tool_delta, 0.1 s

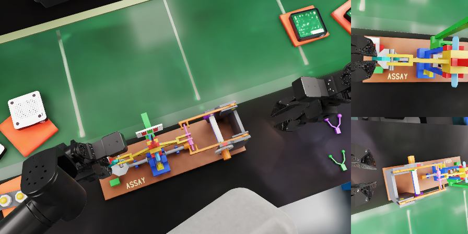R 264 935 275, -49 87 -8, -16 0 99, 23. L -189 1034 167, 24 97 8, 34 0 -94, 6. Camera 1142, 0 96 29, 100 0 0

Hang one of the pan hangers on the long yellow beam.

R500500500500500500501 L503500501500500500494
